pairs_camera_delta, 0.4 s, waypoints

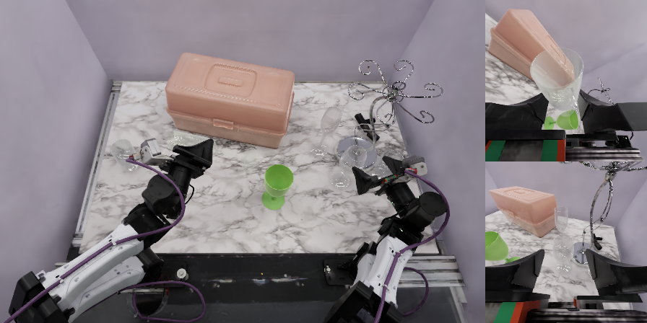R 364 8 867, -34 -84 42, 94 -30 14, 91. L -108 -40 807, 16 -88 46, 59 -29 -76, 59. Camera 955, 2 -50 -87

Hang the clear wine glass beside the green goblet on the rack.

R: position x=-65 y=-43 z=-92 rotation rx=-12.2 ry=-22.6 rz=+11.9 grip=+1 | L: position x=+10 y=-32 z=-16 rotation rx=+0.4 ry=+30.0 rz=-14.8 grip=-41
